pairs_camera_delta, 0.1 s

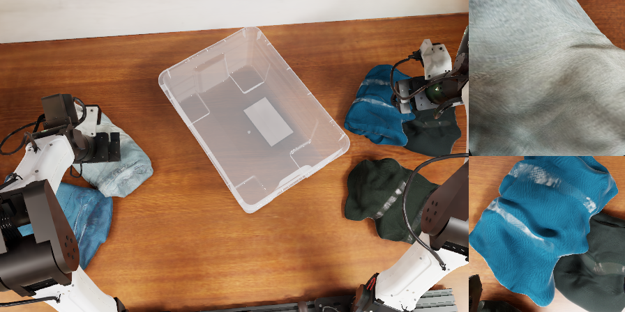R 396 -129 850, -7 1 100, 98 -16 7, 95. L -330 -15 939, -2 3 100, 100 -7 3, 94. Camera 903, 0 -35 -94

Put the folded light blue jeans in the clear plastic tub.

R: position x=+0 y=+0 z=+0 rotation rx=-0.1 ry=+0.0 rz=+0.0 | L: position x=+4 y=+10 z=+15 rotation rx=-2.6 ry=+0.0 rz=+0.1 grip=-3
